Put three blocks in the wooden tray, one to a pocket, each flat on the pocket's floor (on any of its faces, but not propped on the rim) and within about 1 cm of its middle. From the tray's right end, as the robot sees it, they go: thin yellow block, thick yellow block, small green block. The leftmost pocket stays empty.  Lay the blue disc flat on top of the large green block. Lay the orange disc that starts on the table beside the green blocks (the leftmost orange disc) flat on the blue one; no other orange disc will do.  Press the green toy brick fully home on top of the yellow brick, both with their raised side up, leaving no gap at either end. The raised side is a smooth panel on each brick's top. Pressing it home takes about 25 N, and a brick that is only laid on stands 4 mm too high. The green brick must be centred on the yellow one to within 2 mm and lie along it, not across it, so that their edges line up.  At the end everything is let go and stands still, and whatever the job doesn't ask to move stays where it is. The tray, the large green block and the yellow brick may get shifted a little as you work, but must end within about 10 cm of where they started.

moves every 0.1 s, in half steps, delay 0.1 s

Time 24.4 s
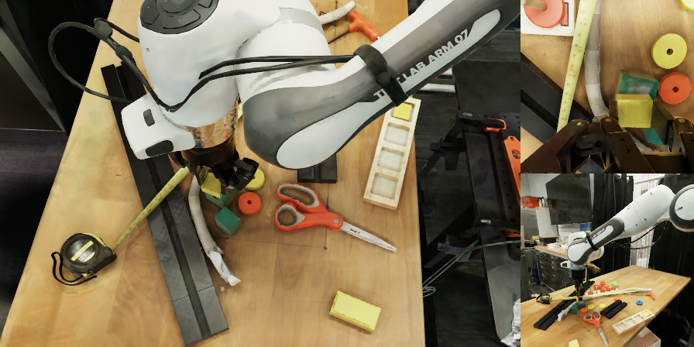C564 R482657326498600499591501458031e596552347

R633458542501562496490
R658468551501574496490
R671478557503580497490
R675484561503584500490
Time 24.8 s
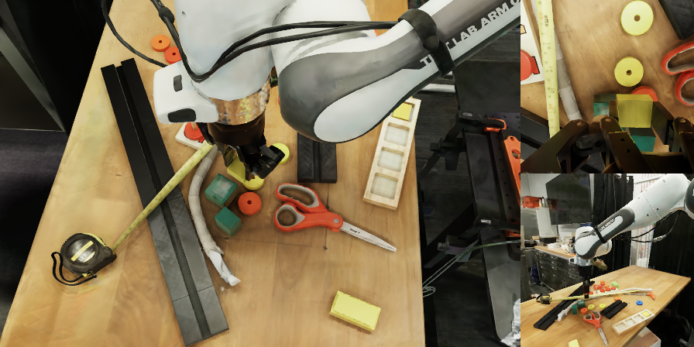C564 R497652331501600499573498432031e607544348

R677488559503586503490
R678488558503588503490
R677488556502588504490
R675488555502588504490
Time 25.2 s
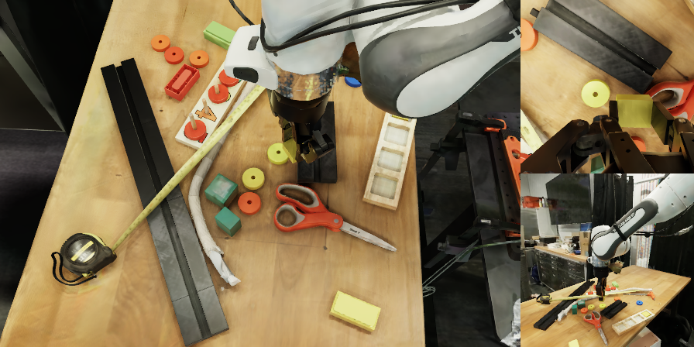C564 R518652339502600499539499408031e624535349

R674490554502588504490
R672492552502586504490
R663500550502584507490
R655506548502580507490
